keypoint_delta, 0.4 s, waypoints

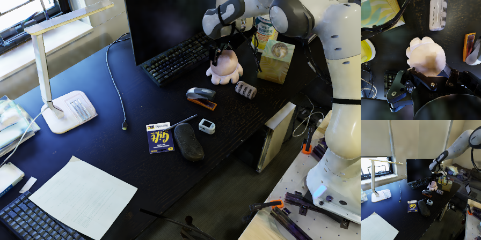R 164 1050 1127, 0 100 -1, -66 0 -75, 88. Camera 1135, -1 79 61, 100 1 0

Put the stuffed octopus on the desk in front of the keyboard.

R500480499503500505497501499
